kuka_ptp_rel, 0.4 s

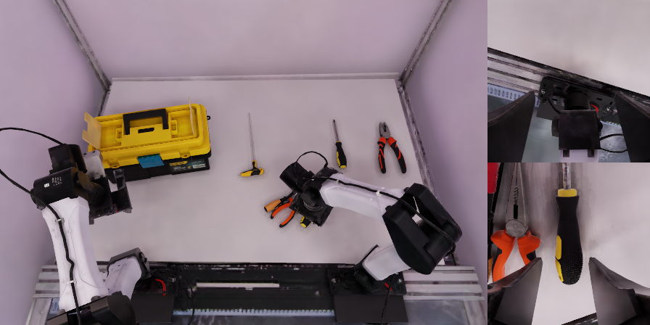R joints 42 85 44 -43 17 75, 187 -163 31, 26 -16 -95, -56 -83 -1, 54. L joints 22 53 62 -80 1 4, 131 360 196, 32 10 -94, 31 -95 0, 88. Camera -172 -7 975, 50 3 -87, 1 -100 -3

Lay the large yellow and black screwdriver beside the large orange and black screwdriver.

R: PTP_REL {A1 -0.04, A2 0.17, A3 -0.35, A4 0.60, A5 0.03, A6 0.36}
R: GRIP(53.8)
L: GRIP(88.4)
